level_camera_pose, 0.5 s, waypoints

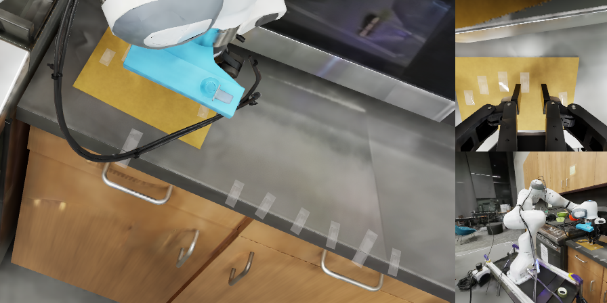R 192 828 526, 6 99 14, 93 -1 -36, 30. Camera 1008, 27 86 43, 95 -30 0
R548707382506599514593499464030

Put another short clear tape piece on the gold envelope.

R567704345500600499593500463030
